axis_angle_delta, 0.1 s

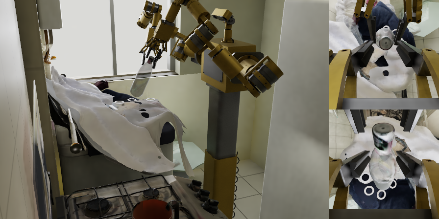R 379 -128 436, 36 52 -77, 93 -12 35, 56. L 365 -98 488, 25 -46 -85, -95 5 -30, 49. Camera 936 1678 854, -32 -88 -34, -94 34 0

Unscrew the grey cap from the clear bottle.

right position: 0.0 0.0 0.0; rotation: 0.88 0.26 0.40 0.1; gripper: 0.9
left position: 0.2 -0.1 -0.1; rotation: 0.72 -0.46 0.52 1.1; gripper: 4.9
